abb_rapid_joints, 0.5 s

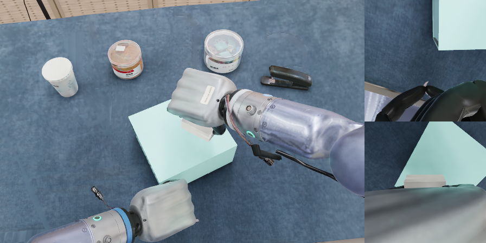R joints 86 -67 2 -115 -20 46 -67, 394 -22 164, 0 -1 -100, 57 82 -1, 53, tips -13 86 127, -25 129 146, -31 82 98, -43 82 79, -60 84 69. L joints -57 -83 -1 -119 54 39 89, 248 52 56, 0 0 -100, 37 -93 0, 0, tips -3 91 110, 16 100 146, 20 80 97, 33 81 78, 48 86 68. Camera 131 16 633, 49 -1 -87, -6 -100 -2
T_ROB_R: MoveAbsJ [86.4,-67.5,2.1,-115.3,-20.4,45.8,-67.3], vmax, fine, tool0;
T_ROB_R: g_MoveTo 52.9;
T_ROB_R: Set_thumb [-13.3,86.4,126.7];
T_ROB_R: Set_index [-25.4,128.8,146.2];
T_ROB_R: Set_middle [-31.1,82.5,98.0];
T_ROB_R: Set_ring [-43.3,81.5,79.2];
T_ROB_R: Set_little [-59.5,83.7,69.4];
T_ROB_L: MoveAbsJ [-56.8,-83.1,-1.2,-118.8,54.2,39.1,88.7], vmax, fine, tool0;
T_ROB_L: g_MoveTo 0.2;
T_ROB_L: Set_thumb [-2.6,91.2,110.0];
T_ROB_L: Set_index [15.5,99.6,146.2];
T_ROB_L: Set_middle [20.4,80.1,97.3];
T_ROB_L: Set_ring [32.6,81.4,78.4];
T_ROB_L: Set_little [47.8,86.4,67.7];

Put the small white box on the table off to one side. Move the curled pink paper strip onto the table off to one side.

T_ROB_R: MoveAbsJ [55.8,-57.8,3.6,-108.7,-65.4,34.3,-47.5], vmax, fine, tool0;
T_ROB_R: g_MoveTo 45.1;
T_ROB_L: MoveAbsJ [-41.9,-64.5,-0.3,-110.3,102.5,33.7,44.7], vmax, fine, tool0;
T_ROB_L: g_MoveTo 0.0;
T_ROB_L: Set_index [15.5,99.5,146.2];
